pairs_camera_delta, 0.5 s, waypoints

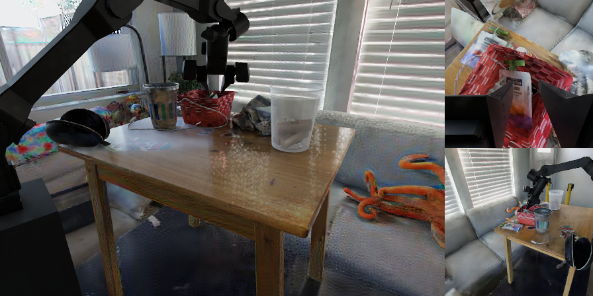R -23 -175 801, -6 58 82, 100 3 6, 35. Camera 229, -1 -93 -37

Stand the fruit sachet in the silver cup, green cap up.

position x=-3 y=+13 z=+19 rotation rx=+0.2 ry=-0.7 rz=+0.1 grip=-5
